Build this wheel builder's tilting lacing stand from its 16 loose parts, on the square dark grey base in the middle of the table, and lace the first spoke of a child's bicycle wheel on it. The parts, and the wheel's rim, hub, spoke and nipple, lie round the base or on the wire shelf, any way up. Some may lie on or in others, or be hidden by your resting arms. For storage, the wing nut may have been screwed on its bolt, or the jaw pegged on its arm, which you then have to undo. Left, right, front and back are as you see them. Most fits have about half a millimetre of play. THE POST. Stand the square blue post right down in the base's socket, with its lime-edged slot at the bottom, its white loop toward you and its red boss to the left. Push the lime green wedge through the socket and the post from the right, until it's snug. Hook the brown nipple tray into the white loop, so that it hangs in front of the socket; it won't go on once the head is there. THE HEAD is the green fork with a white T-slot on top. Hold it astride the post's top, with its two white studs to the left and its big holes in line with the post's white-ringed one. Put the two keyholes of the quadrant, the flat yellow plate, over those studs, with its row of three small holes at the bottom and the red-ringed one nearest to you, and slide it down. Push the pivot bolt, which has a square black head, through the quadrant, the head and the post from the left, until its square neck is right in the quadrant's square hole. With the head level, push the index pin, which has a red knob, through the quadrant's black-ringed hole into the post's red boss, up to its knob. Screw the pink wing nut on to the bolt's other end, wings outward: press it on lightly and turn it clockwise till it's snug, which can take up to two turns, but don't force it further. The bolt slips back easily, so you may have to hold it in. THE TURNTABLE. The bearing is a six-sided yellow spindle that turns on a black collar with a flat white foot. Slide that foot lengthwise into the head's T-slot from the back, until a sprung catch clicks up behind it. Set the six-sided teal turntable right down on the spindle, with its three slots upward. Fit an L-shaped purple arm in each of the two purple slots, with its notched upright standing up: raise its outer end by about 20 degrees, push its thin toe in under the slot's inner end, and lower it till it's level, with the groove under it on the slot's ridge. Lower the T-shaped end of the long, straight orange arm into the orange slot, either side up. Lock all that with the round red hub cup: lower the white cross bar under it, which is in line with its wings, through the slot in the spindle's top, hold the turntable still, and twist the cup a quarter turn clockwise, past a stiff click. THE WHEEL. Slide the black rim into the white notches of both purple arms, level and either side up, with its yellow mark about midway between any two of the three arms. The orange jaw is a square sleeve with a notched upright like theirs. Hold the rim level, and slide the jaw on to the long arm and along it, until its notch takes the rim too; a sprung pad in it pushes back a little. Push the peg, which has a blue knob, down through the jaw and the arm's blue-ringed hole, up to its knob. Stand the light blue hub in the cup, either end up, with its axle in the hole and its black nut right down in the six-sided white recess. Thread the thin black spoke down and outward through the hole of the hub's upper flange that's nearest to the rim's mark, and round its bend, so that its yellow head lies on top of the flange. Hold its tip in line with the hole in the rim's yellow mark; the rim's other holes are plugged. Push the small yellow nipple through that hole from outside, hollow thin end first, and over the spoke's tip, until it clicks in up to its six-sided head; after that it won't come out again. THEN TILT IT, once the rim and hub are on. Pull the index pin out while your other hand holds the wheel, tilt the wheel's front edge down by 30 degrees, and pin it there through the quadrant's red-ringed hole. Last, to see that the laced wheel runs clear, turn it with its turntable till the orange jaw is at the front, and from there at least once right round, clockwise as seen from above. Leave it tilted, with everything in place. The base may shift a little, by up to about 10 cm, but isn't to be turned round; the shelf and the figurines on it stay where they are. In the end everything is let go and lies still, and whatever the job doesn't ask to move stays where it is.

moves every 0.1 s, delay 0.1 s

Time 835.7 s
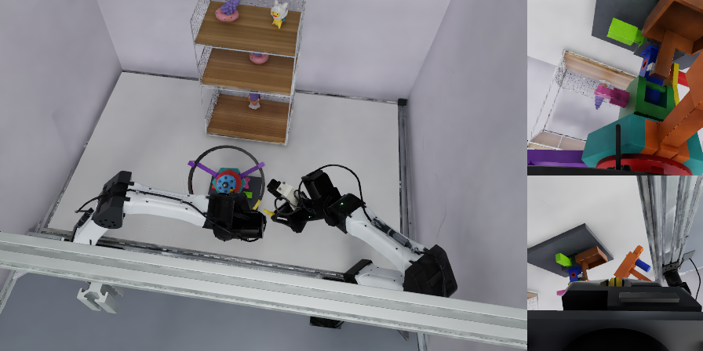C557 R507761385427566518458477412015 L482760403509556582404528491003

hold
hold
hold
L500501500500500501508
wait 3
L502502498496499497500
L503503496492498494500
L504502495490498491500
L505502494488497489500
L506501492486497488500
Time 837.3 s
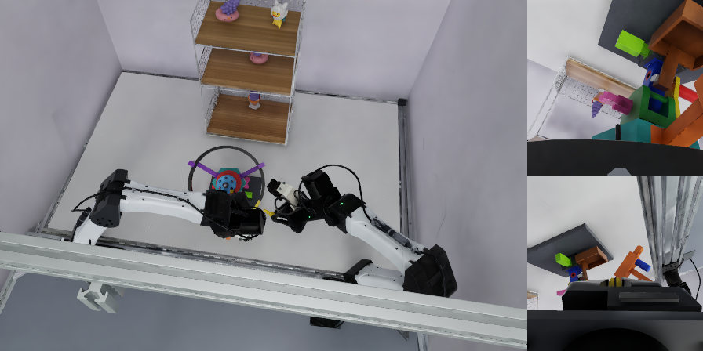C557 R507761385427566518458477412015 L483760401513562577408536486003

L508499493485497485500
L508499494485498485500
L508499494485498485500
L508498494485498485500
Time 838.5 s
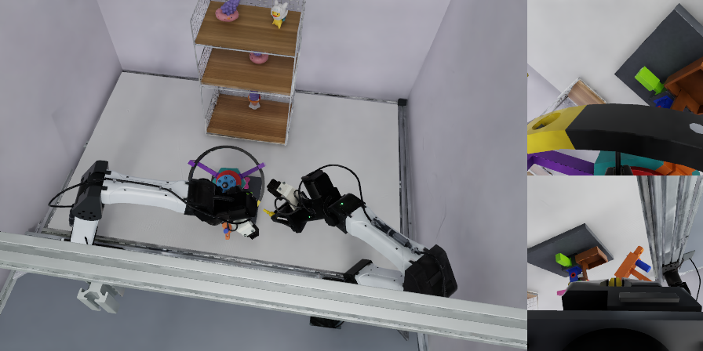C557 R507761385427566518458477412015 L486758399530572563421556474003

L502499498494499495500
L502499498494499496500
L501499498495499496500
L501499499496499498500
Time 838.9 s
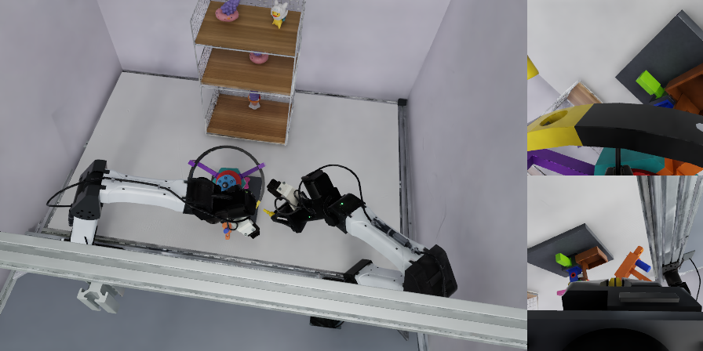C557 R507761385427566518458477412015 L486758399531573561423557471003

hold
hold
hold
hold
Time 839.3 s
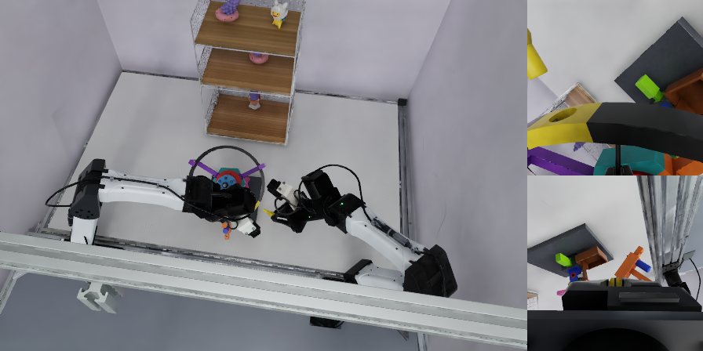C557 R507761385427566518458477412015 L486758399532574559425558469003

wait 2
L504498497498502496500
L508496496496502492500
L508496495495503491500
L509495495494503489500
L509494495494503488500
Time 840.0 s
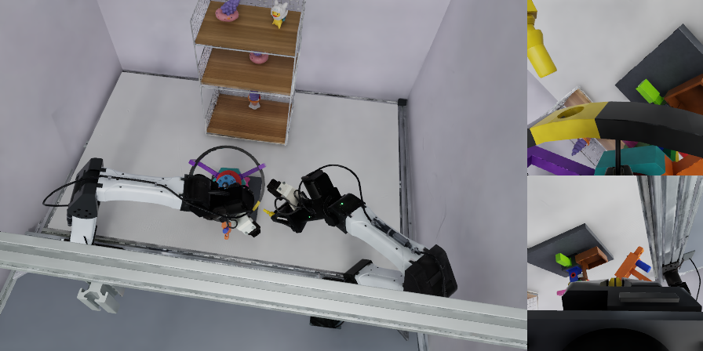C557 R507761385427566518458477412015 L487758399535575556426559467003

L510494495494503487500
L510493495493504486500
L509493495494504486500
L508493495494504486500
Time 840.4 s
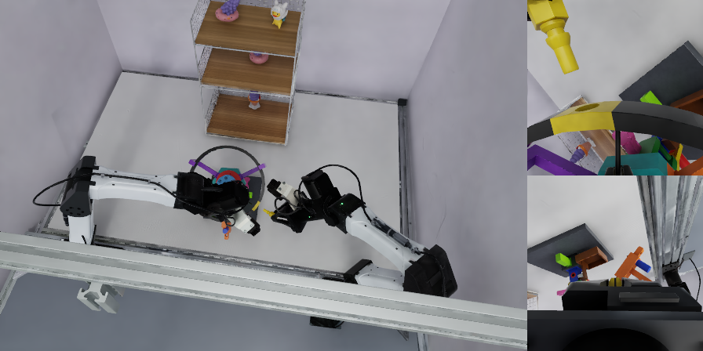C557 R507761385427566518458477412015 L488757398543575550431564465003

L507494495494504487500
L507494496494504488500
L505495496494504489500
L503496497495504489500
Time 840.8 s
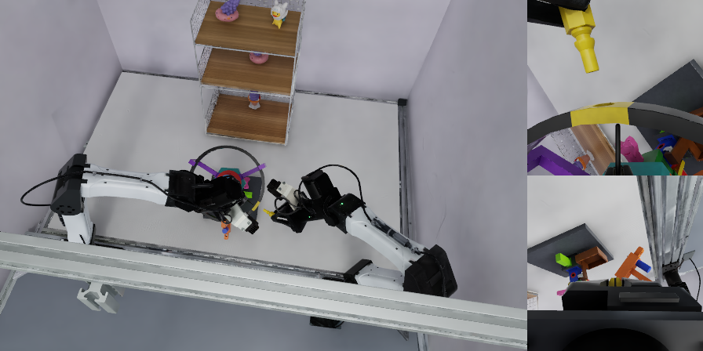C557 R507761385427566518458477412015 L488756397552573544437568462003

L503497498497503492500
L502498499498502495500
L503499499500501497500
L503500500
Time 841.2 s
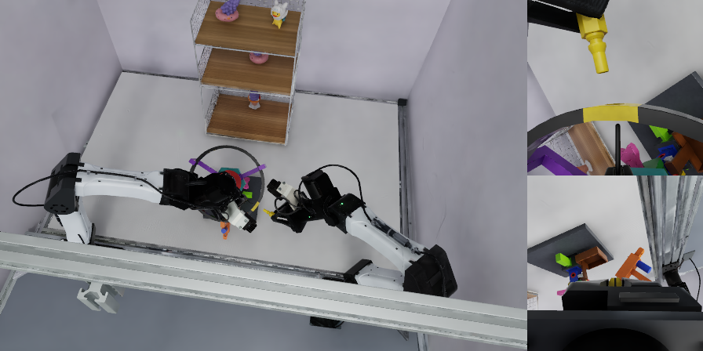C557 R507761385427566518458477412015 L488755397558571540441570460003

L502500500
L502500500
hold
hold
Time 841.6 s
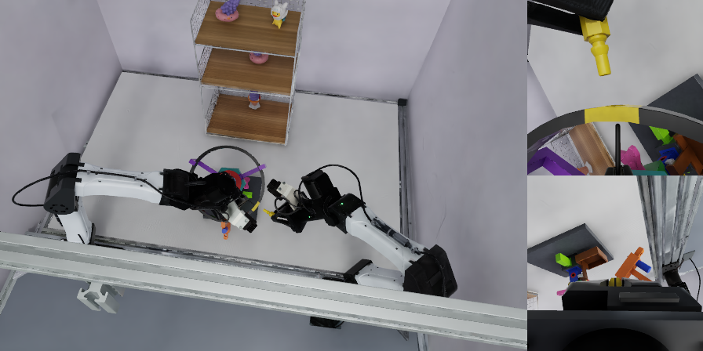C557 R507761385427566518458477412015 L489755397559571540442571460003

hold
hold
hold
hold
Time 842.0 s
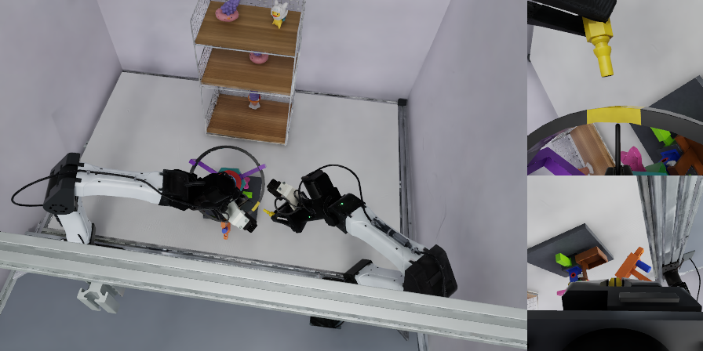C557 R507761385427566518458477412015 L489755397560570540443572460003

R498499501501500502490 L501500498499502500500
R497498502502500503490 L502499497498504499500
R496498502503500504490 L501499497498505499500
R495495503504501506490 L501498497497505498500
R494493504504501507490 L500499497497504499500
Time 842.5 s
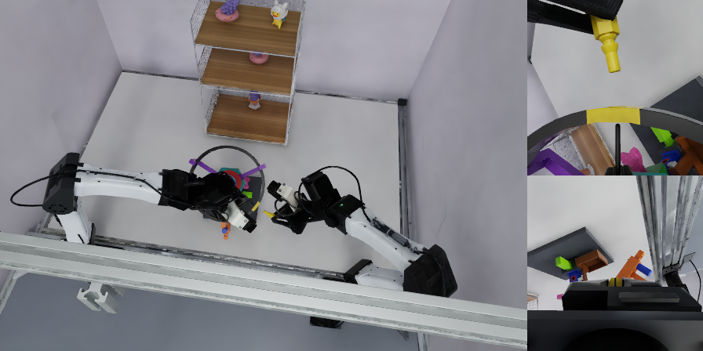C557 R507763385427566518458477412015 L489755396561570538442572461003

R494492504504501507490 L500499498498503499500
R494491505505501507490
R494491503504500507490
R494491503504500508490
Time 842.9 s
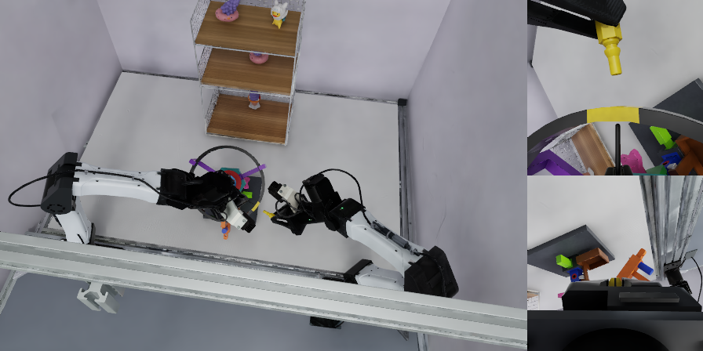C557 R507763385425563520457477412015 L489755396562569537442572462003

R493491503504500508490
R493491502504500508490
R493491502504500508490
R493490503504500508490
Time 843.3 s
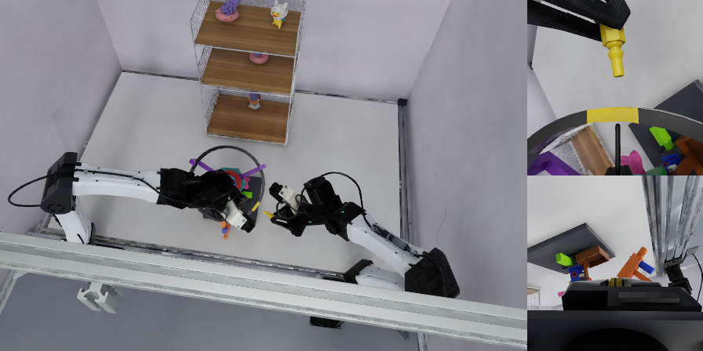C557 R507764385423560522457478412015 L489755396562570536442572461003

R493490503504499508490
R493490502504499508490
R493491502504499507490
R493491501504499507490
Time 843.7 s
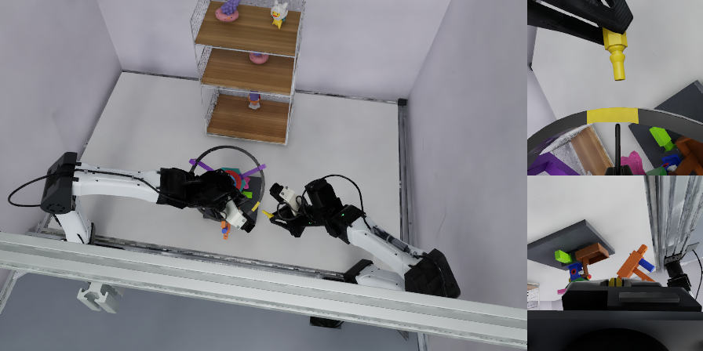C557 R506764386421557523458478412015 L489755396562570536442572461003

R494491502503500507490
R492490503503499506490
R491489503502499505490
R491488503502499504490
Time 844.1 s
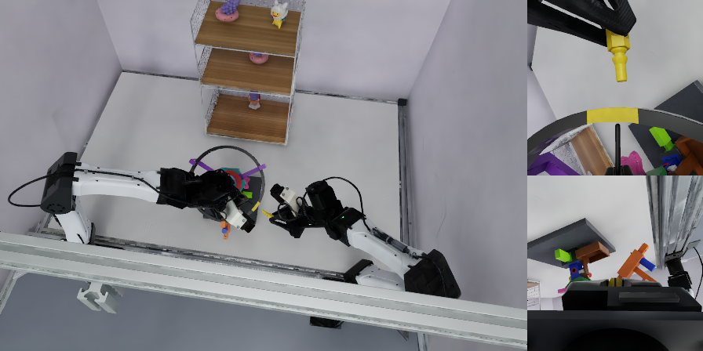C557 R505765386420555524458478412015 L489755396562570536442572461003

R492489503502499504490
R494488504502499504490
R494487505503500504490
R495487504503500504490
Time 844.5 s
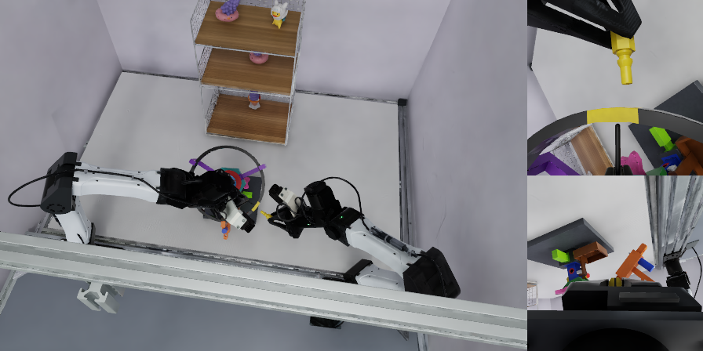C557 R505765386420555523458477412015 L489755396562570536442572461003

R494487503503499504490
R495488504502500504490
R496489503502500503490
R497491502
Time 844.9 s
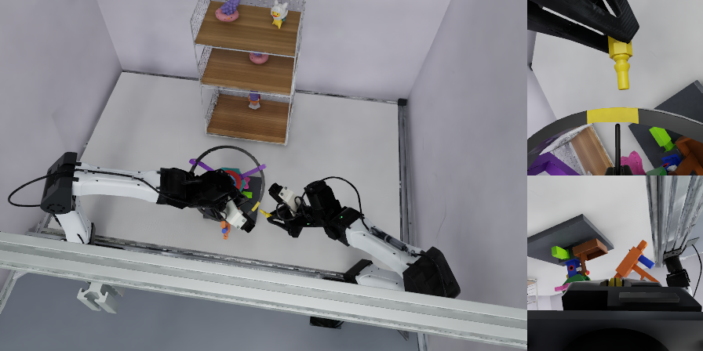C557 R504764386419554524459477412015 L489755396562570536442572461003

R498493502
R498495501
R499498500
hold
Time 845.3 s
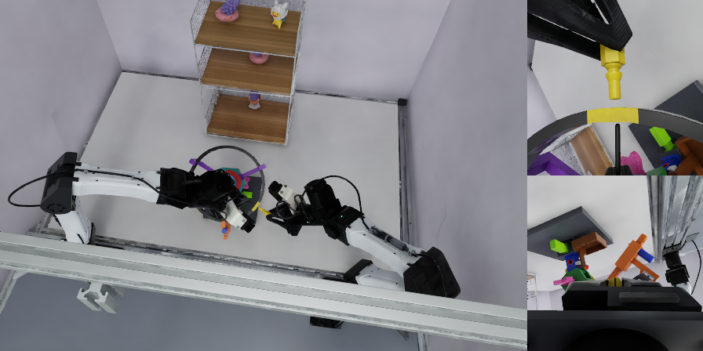C557 R503762387418552525459478411015 L489755396562570536442572461003

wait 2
R500500500
R500500501500500501490
hold
R499500501
hold
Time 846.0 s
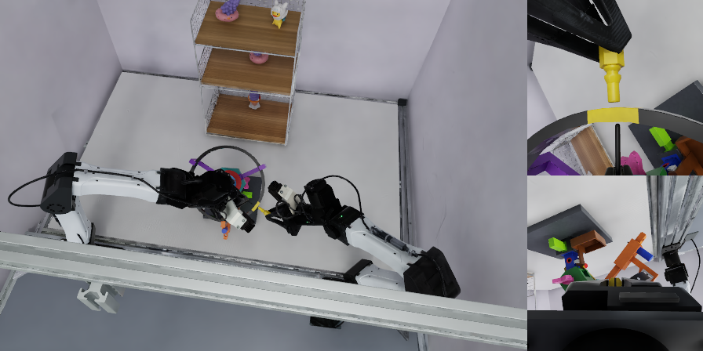C557 R503761387418551525460478411015 L489754396562570535442572461003

R499502500501500501490
R500503501
R500503500
R500505499
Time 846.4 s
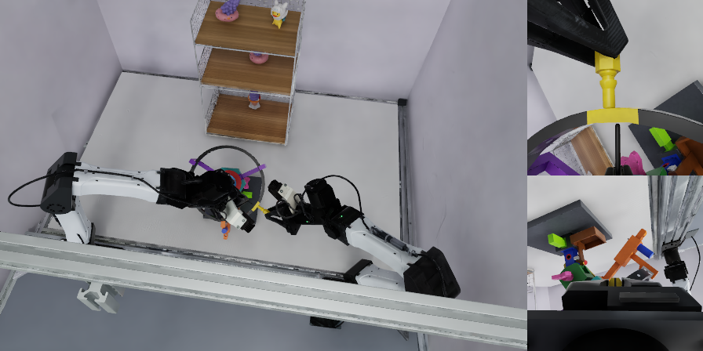C557 R502761387417550525460478411015 L489754396562570535442572461003

R500505499
R500505500
R499504501
R498503502
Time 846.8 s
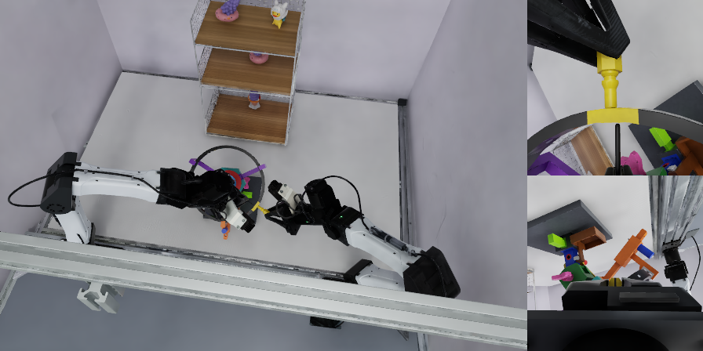C557 R502761387417549525460478411015 L489754396562570535442572461003

R498502502
R498501502
R498500501
R498499502
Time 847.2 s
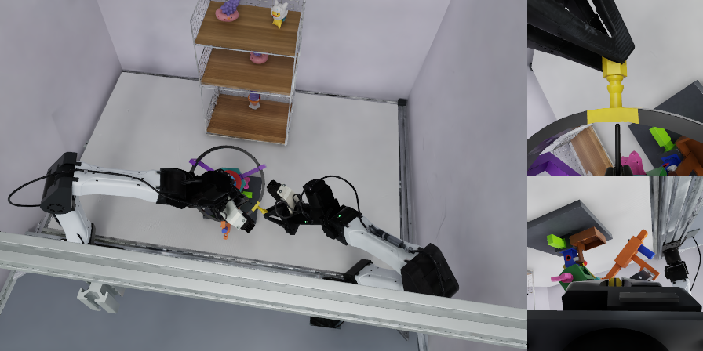C557 R501762388417549525460478411015 L489754396562570535442572461003

R498498502
R499498503
R499498502
R500498503
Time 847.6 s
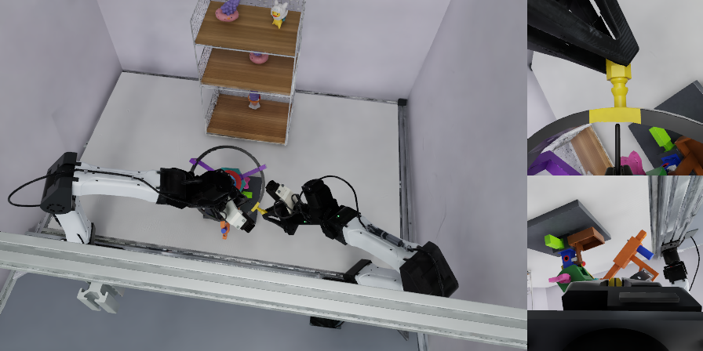C557 R501762388416549524461478411015 L489755396562570535442572461003

R500498503
R500498503
R501498503
R501498503
R501497503
R501497502
hold
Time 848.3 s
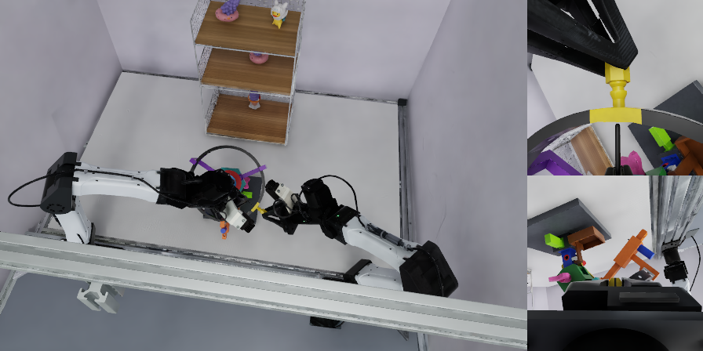C557 R500762388417550525460478411015 L489755396562570535442572461003

hold
hold
hold
hold
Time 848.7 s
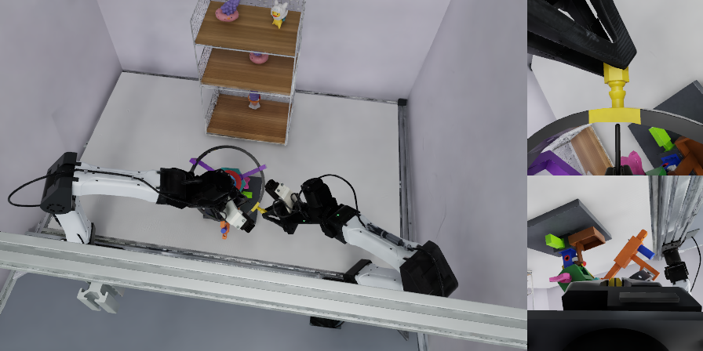C557 R501761388417550524460478411015 L489755396562570535442572461003

R499499500
R498499501
R498498501
R498498502
R498498503
R497499503
R497499503
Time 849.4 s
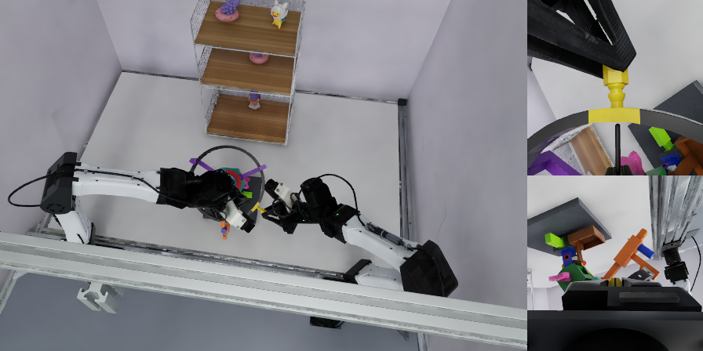C557 R500761388417550524460478411015 L489755396562570535442572461003

R497499502
R497498502
R497497503
R497497503
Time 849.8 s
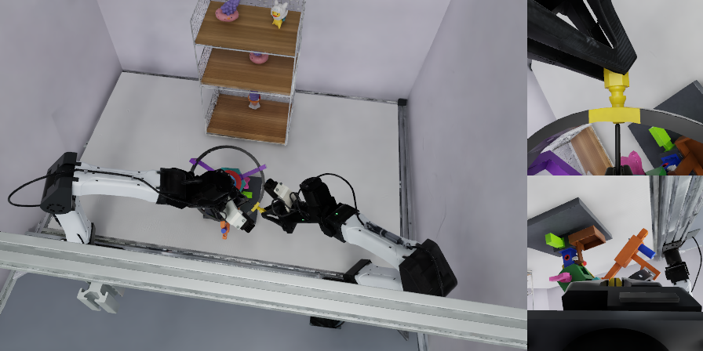C557 R500761388417551525460478411015 L489755396562570535442572461003

R497497502
R497498502
R498498502
R498498502
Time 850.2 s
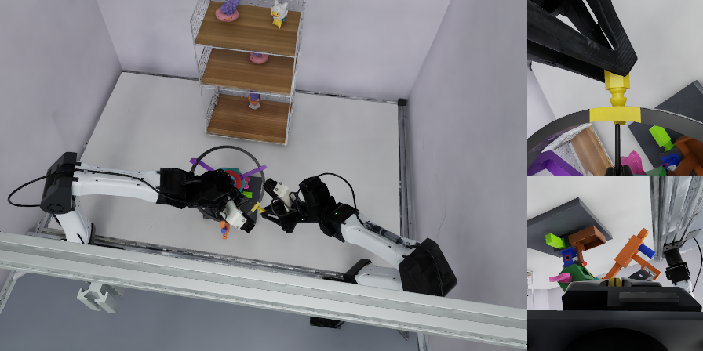C557 R500761389418551525460478411015 L489754396562570535442572461003

R498498502
R498498501
R499498502
R499498502
R499497502
R499497501
R499497501
R499497501
R499497501
R499497501
R499498501
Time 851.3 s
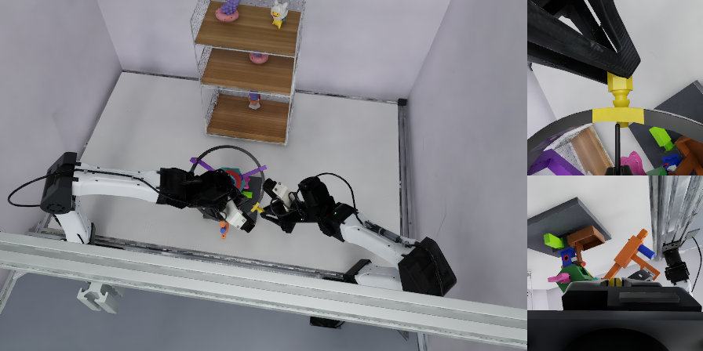C557 R499761388417551524460477411015 L489754396562570535442572461003

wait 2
R501499499
R502500498
R504501498 L499501501
R505501497
R505501497 L499502501501499502500
R505502497 L498503501502499503500
R504502497 L498503501502499504500
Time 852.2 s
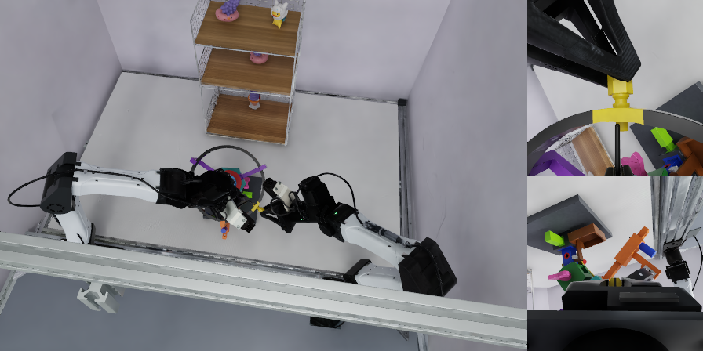C557 R499761389417550525460478411015 L489754396563569535442572462003

R504503496 L497504502502499505500
R504503496 L497505503503498505500
R504504496 L498506503503498505500
R504506495 L499506503504498505500
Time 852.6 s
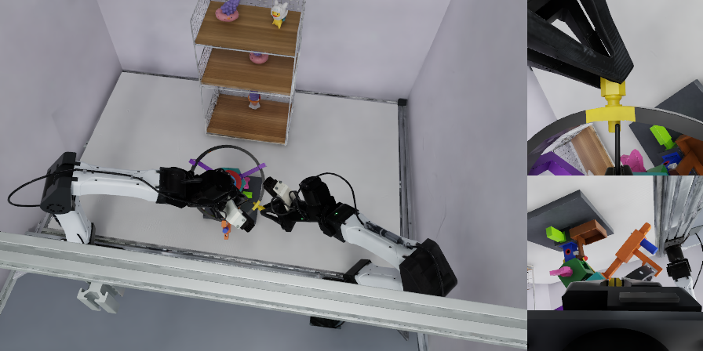C557 R499759389417549527459480411015 L488754396562570536441571462003

R504510494497499498490 L502504502503499504500
R503511494496499498490 L502504500502500503500
R502509494496499498490 L501502500
R501507496497499499490
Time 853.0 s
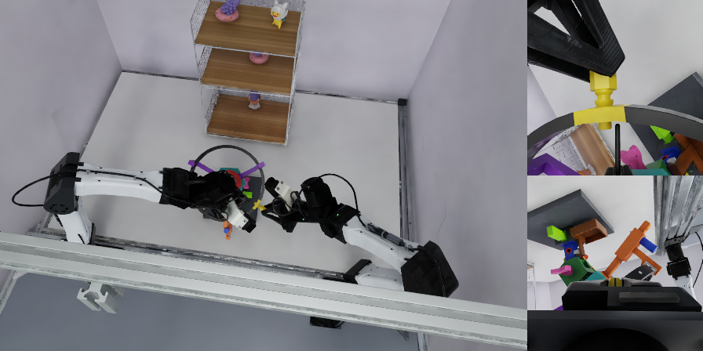C557 R500759389417548527459480411015 L488755397558571539439570462003

R501507497497499498490
R501506497497500498490
R501505498
R501505498
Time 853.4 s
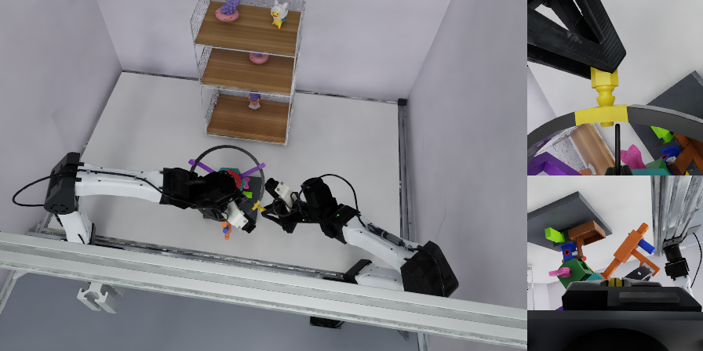C557 R500760389416548526460479411015 L488755397558572539439570463003

R501505499
R501504499
R500503499
R500501500
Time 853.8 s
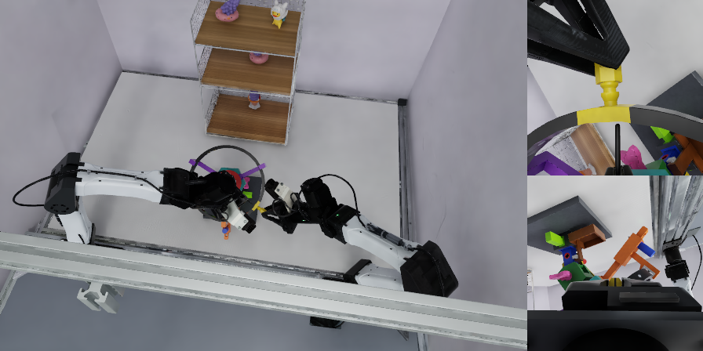C557 R500761388417550525460478411015 L489755397558572539439570463003

hold
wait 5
R499499502
R498499502
R498498502
